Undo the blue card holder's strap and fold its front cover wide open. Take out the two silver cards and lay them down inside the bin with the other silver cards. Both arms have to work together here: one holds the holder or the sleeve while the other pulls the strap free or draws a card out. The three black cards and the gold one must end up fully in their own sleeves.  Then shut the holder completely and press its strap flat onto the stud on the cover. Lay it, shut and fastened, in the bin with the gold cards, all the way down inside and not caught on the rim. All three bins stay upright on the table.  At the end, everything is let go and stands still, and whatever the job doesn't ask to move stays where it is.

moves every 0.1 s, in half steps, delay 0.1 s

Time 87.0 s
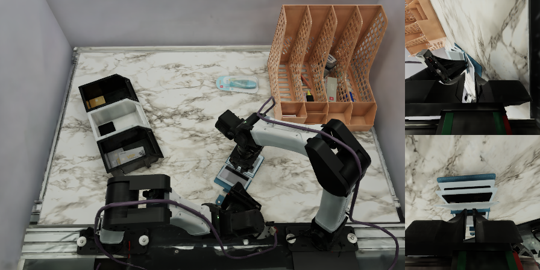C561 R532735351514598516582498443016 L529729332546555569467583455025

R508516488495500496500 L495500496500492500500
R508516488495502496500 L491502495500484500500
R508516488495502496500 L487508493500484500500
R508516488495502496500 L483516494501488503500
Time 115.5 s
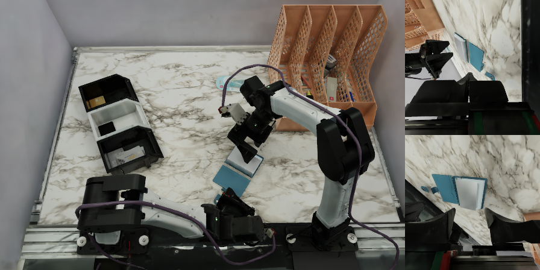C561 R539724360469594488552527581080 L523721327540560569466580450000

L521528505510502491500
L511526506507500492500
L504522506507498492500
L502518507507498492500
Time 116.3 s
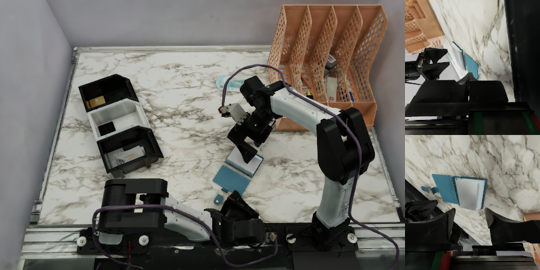C561 R539724360469594488552527581080 L528729327544557569467582453000

L495510509504496495500
L493504508504496495500
L494502506503496497500
L492502506505496498500
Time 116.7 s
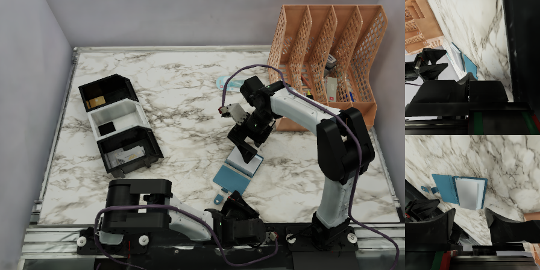C561 R539724360469594488552527581080 L528730328544557570468582453000

L492502506505496498500
L492502506505496498500
L492500506
L494498504
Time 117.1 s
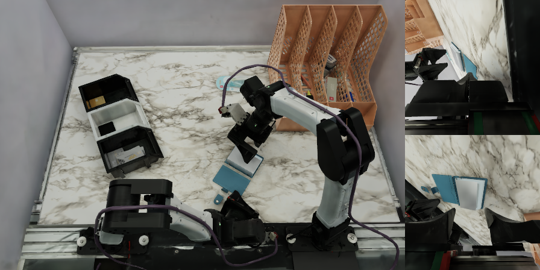C561 R539724360469594488552527581080 L528731328544556570469583453000

L497498503
hold
hold
hold
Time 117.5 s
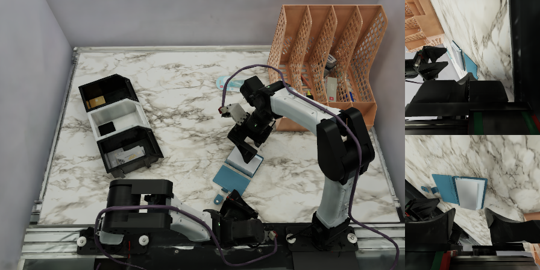C561 R539724360469594488552527581080 L527730329544554572470584454000

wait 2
R502512501 L499510502
R500526500 L500518506499498502500
R500538500 L499526508
R497544501 L499526508
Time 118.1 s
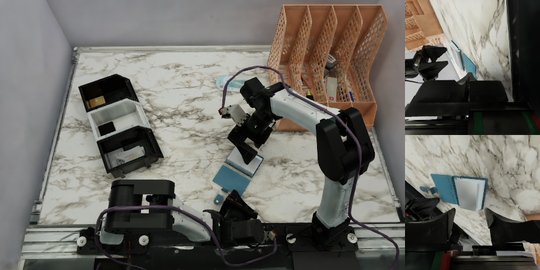C561 R539725359469594488552528581080 L527731329543554572470584455000

R496542505 L502520507
R496542505500502500500 L505514504
R496540505 L506510502
R497538503 L502510501
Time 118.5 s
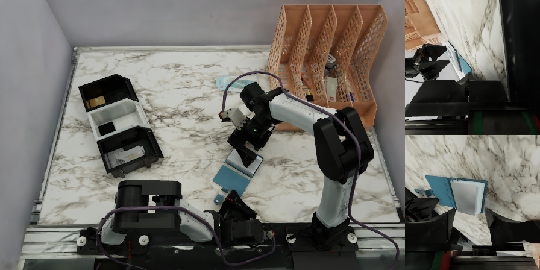C561 R539730359468594489552527581080 L527735330542554573470584455000

R497530503 L501510498
R497522503 L501510498
R499516502 L501510498
R499514502 L501510498
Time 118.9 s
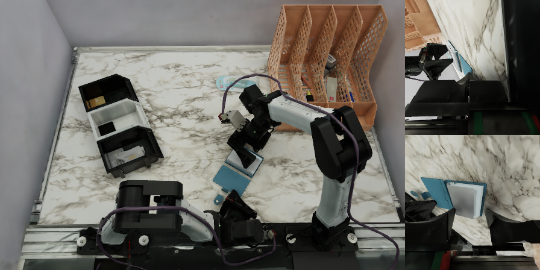C561 R539733359468594489552527581080 L527735330542553573471585456000

R494514494 L501510498
R489514488 L501510498
R486514480 L501510498
R481514474 L501508498
R483510475 L501508498
R485506476493500502500 L501508498
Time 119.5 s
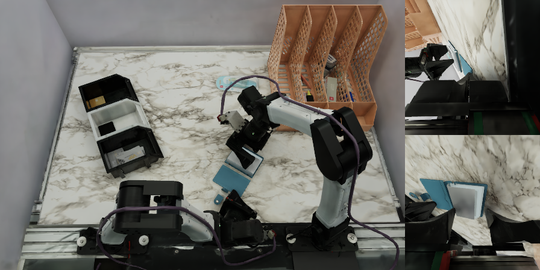C561 R539733359470595492553524581081 L527735330542553573471585456000

R485502476491500501500 L498508499
R485500476490500503500 L498508499
R485496476490500503500 L498508499
R485494476490500503500 L499508497
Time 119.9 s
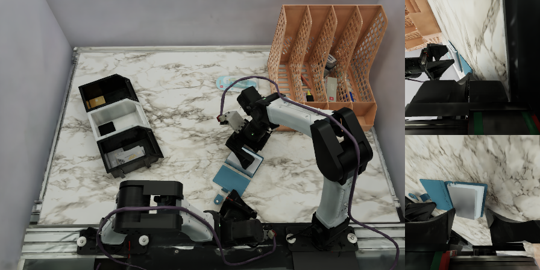C561 R539733359471595492553523581081 L527735330542553574471585456000

R485488476490500503500 L499508497
R485484476490500503500 L499508497
R484478473490500503500 L499508497
R484474473490500503500 L499508497
R481468474492500506500 L499508497
R480464474492500506500 L499506497
R480462472490500505500 L499506497
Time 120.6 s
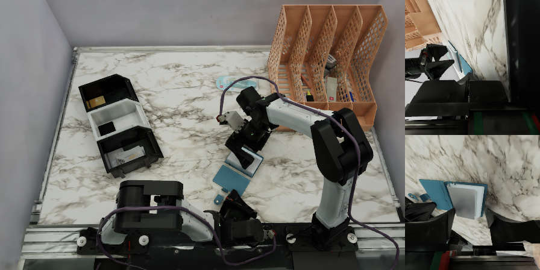C561 R538733359471596493553522582081 L527735330542553574471585456000

R480464472490500505500 L499506497
R480468472487500506500 L499506497
R482472473487502506500 L499506497
R482474473487502506500 L499506497
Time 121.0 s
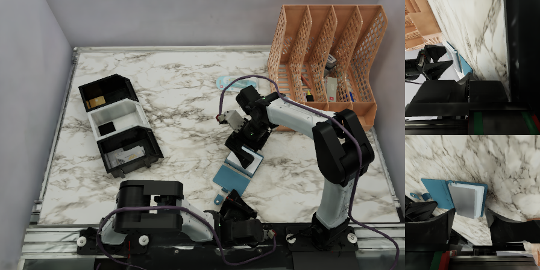C561 R538731359472596494553521582081 L527735330542553574471585456000

R482476473487502506500 L499506497
R482476473487502506500 L499506497
R482478473489500507500 L499508497
R484484473489500507500 L499506497
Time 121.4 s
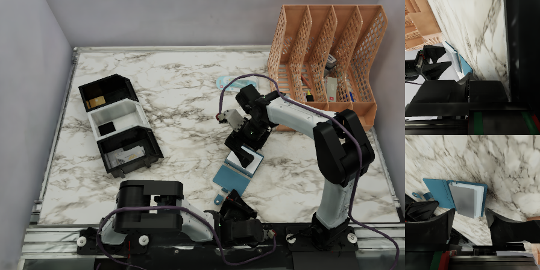C561 R538730359472596494554521582081 L527735330542553574471585456000

R486492474489500507500 L499506497
R489500477488500504500 L499506497
R489504477488500504500 L499506497
R490504480488500504500 L499506497
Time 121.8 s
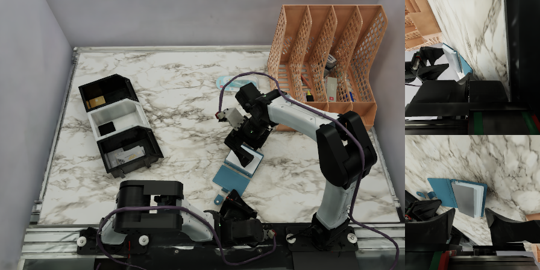C561 R537727358471596495554521582082 L527735330542553574471585456000

R490506480488500504500 L499508497
R490506480488500504500 L499506497
R490508480488498504500 L499506497
R492508480490498505500 L499506497
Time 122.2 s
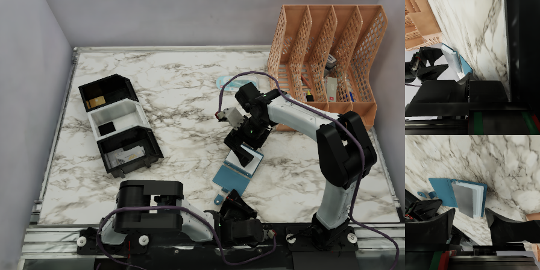C561 R537727358471596494554521582082 L527735330542553574471585456000

R492508480490498505500 L499506497
R495510485492498504500 L499508497
R509514505 L499506497
R522518529509502493500 L499506497
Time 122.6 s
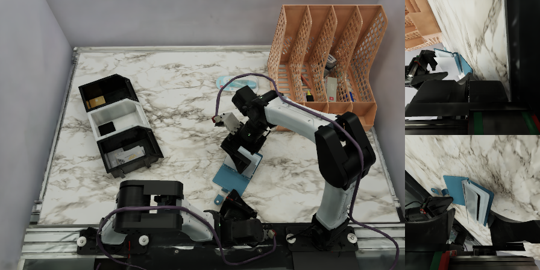C561 R533725351466593484551532580081 L527735330542553573471585455000

R524520534512502491500 L499506497
R521520531512502491500 L499506497
R520518528512500491500 L497506497
R515512522511498493500 L499506497
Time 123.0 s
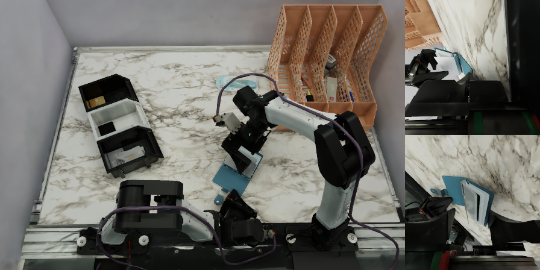C561 R534726352467593484552532579081 L527735331542553573471585455000

R507506515508498494500 L499506497
R504502508505498498500 L499506497
R503500503 L499506497
L499506497
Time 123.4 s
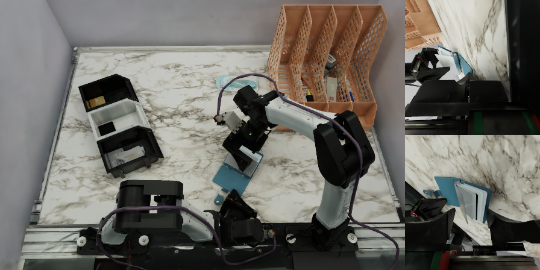C561 R535728355469594488552527581081 L527735331542553573471585455000

L499506497
L499506497
R496486494498502499493 L499506497
R495474490498502499493 L499506497
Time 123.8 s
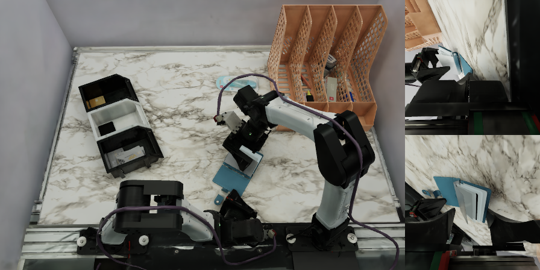C561 R536728355469595489552527581080 L527735331542553573471585455000

R489464483498502499488 L497506497
R485454478499502502493 L499506497
R476446471499502502486 L499506497
R468440465502502505490 L497506497
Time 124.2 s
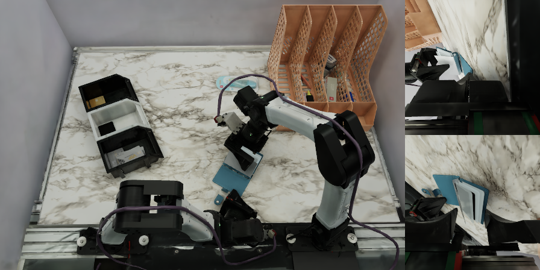C561 R536727353471595487553527580067 L527735331542553573471585455000

R461442459502502505488 L499506497
R460446458504502506494 L497506497
R461456454502504505493 L499506497
R463466453 L499506497
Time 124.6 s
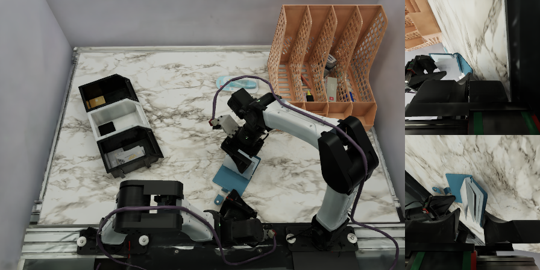C561 R532723348471595487552527581054 L527735331542553573471585455000

R467476450 L499506497
R469484451 L497506497
R468488453 L499506497
R466490458503506503500 L499506497
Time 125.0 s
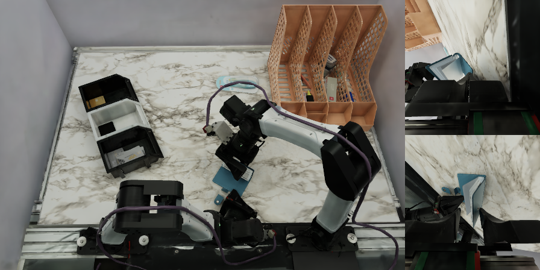C561 R528722341471595486551527581051 L527735331542553573471585455000

R479492482505506504487 L499506497
R490494503506506506487 L499506497
R501498522506506506479 L499506497
R508500526504504506487 L497506497
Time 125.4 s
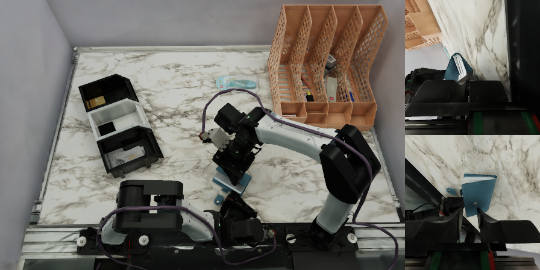C561 R526723337472595486552528581037 L527735331542553573471585455000

R509504529505504504482 L497506497
R510512531508502503490 L497506497
R508520526508500501484 L498506495
R511528529509498499485 L498506495
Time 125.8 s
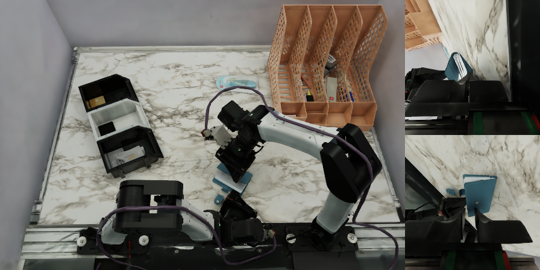C561 R526723338469594485553530579026 L527735331543553574472585455000

R513534530509500499483 L498506495
R512542532509500499490 L497506497
R512550532510500497490 L491500488
R513556530510500495490 L484494479
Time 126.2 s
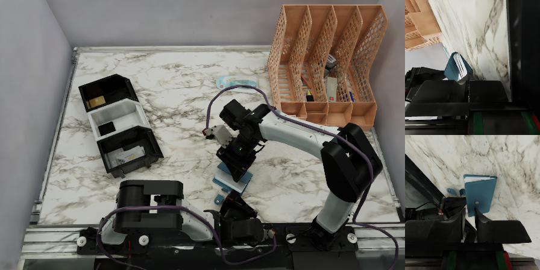C561 R526723339467593483552533579025 L527735331543553573472585455000

R513564530513500494490 L479484469
R513570530513500492490 L470476458
R510568531513500492490 L460464444499500504514
R510566533512500491490 L457452434501500503512
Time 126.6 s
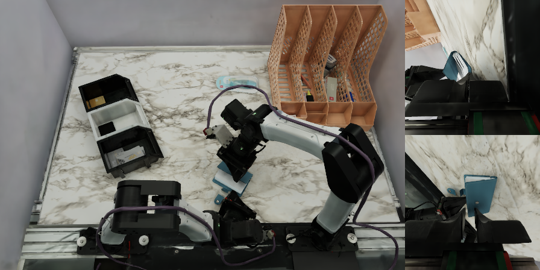C561 R526723339465592484551534579025 L526735328542555572471583453000

R510566533512500491490 L457440436504498499540
R510566533512500491490 L456440444506496496532
R510566531512500491490 L461440461508492494524
R510566533512500491490 L456460474508494496511
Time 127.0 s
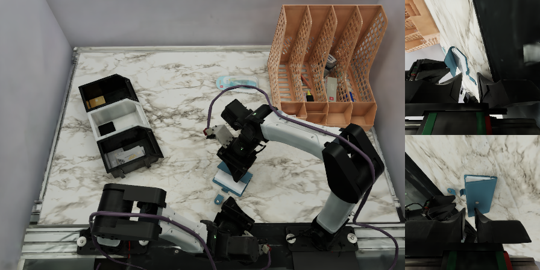C561 R526723339465592484551534579025 L521731319543558569467581452041

R510566533512500491490 L459462490511492493508
R510566533512500491490 L463462498510494491506
R510566533512500491490 L466468501511496493500
R510566533512500491490 L473472503511496493500
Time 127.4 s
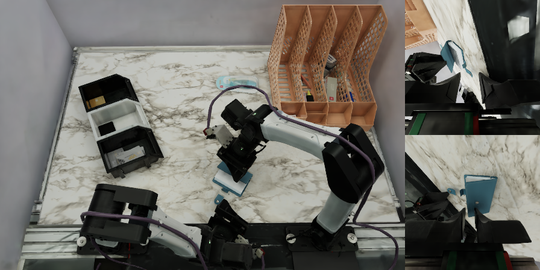C561 R526723339465592484551534579025 L516730316541559569467581451049

R510566533512500491490 L477474505511498493500
R511566534512500491490 L479476505509498493500
R510566533512500491490 L479478505509498493500
R510566533512500491490 L483478505509500493500
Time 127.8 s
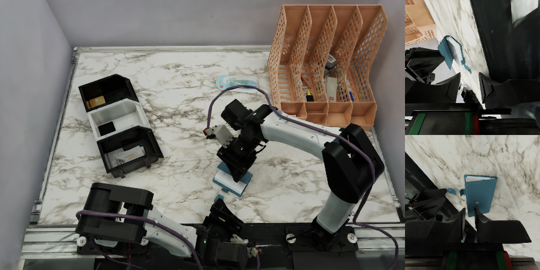C561 R526723339465592483551534579025 L513730317540558570468581451049

R510566533512500491490 L489478500508500494500
R511566534512500491490 L492478499508500494500
R511566534512500491490 L494478500510500497500
R511566534512500491490 L494478500510500497500
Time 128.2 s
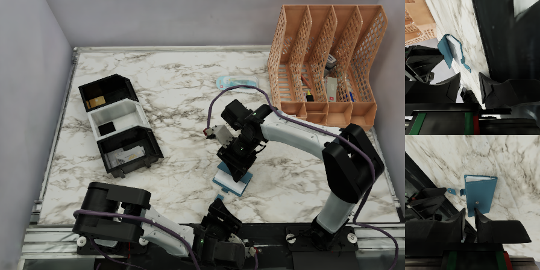C561 R526723339465592483551534579025 L512730317541558570470582451049

R511566534512500491490 L493478502510500497500
R510566533512500491490 L493478502508500496500
R511566534512500489490 L497478501508500496500
R511566534512500489490 L504478501506500496500
R511566534512500489490 L510480501506498494500
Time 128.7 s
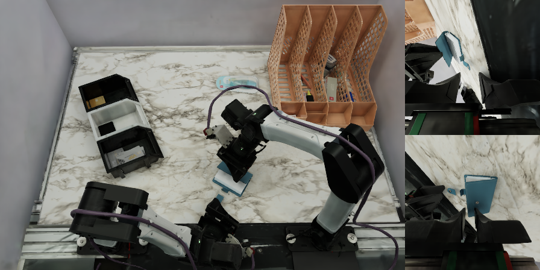C561 R526723339465592483551534579025 L510730317541558571468582452049

R512566532512500489490 L509480503505498493500
R512566532512500489490 L510484501505498493500
R512566532512500489490 L510486501502500494500
R512566532512500489490 L511490500
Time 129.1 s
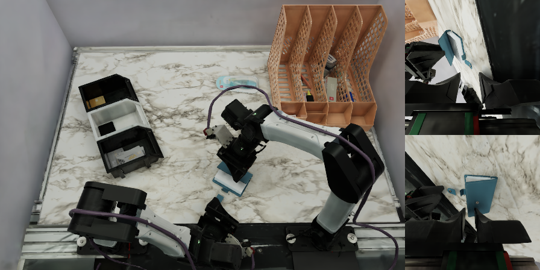C561 R526723339465592483551534579025 L510728318541556572469583454049

R512566532512500489490 L511494500
R512566532512500489490 L509496499
R512568532512500489490 L509498499
R512568532512500489490 L509498499
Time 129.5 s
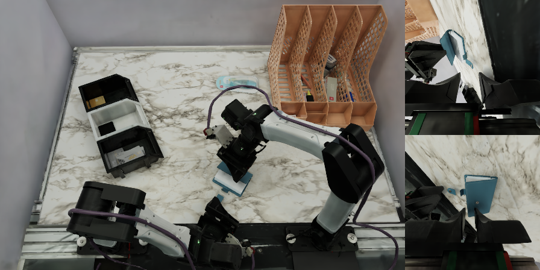C561 R526723339465592483551534579025 L510728318541555573469583454049

R512568532512500489490 L509498499
R511566534512500489490 L507498498
R511566534512500489490
R511566534512500489490
